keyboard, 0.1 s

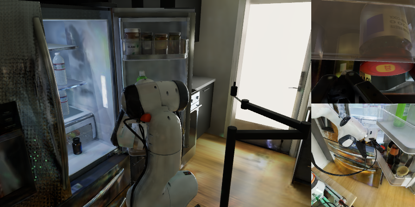R -107 652 1173, -13 72 69, -98 0 -19, 66. Camera 789, 0 34 94, 100 0 0

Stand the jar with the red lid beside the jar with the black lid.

> x40
